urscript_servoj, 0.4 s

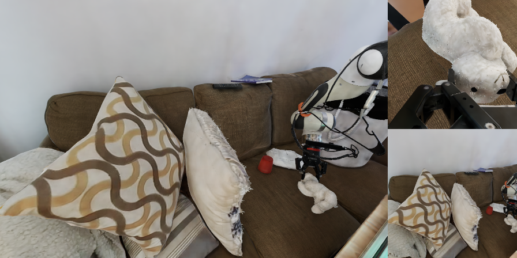R joints -20 66 -10 -97 21 112 -3, 341 -159 120, -56 51 -66, 68 73 -1, 61. Camera 138 671 791, 69 -45 -56, -51 -86 6
servoj([-0.3529, 1.1446, -0.1665, -1.6940, 0.3643, 1.9545, -0.0482])
rq_move(80)

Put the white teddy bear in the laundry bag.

servoj([-0.2827, 0.7151, -0.2143, -2.1136, 0.3383, 2.1781, -0.0938])
rq_move(192)
